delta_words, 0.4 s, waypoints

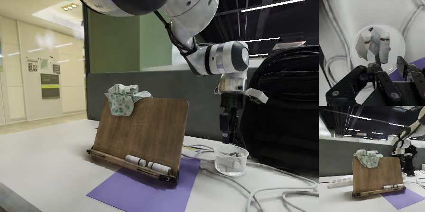R 248 186 541, -9 98 -16, -66 -18 -73, 36. Camera 298, 0 12 99, 100 -2 0

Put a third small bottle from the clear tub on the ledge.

R left 6 down 74 near 13 tipaway 0 open 1
